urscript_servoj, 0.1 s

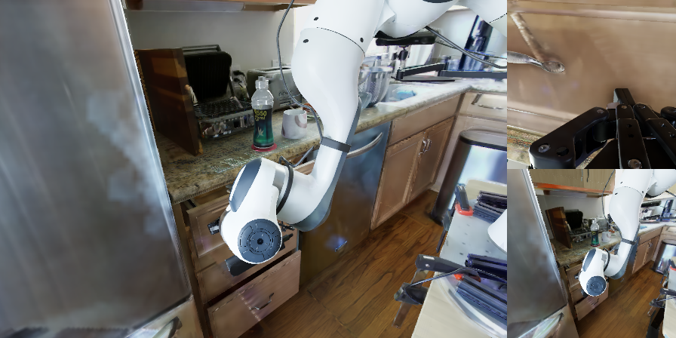R joints 20 54 23 -104 -105 110 136, 598 287 -101, 73 -45 -51, 42 89 -18, 0. Camera 152 650 340, 61 -65 -46, -74 -67 -4
servoj([0.3509, 0.9425, 0.4008, -1.8090, -1.8398, 1.9221, 2.3665])
rq_move(254)

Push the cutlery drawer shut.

servoj([0.3496, 0.9988, 0.3561, -1.6988, -1.9028, 1.9459, 2.3398])
rq_move(253)
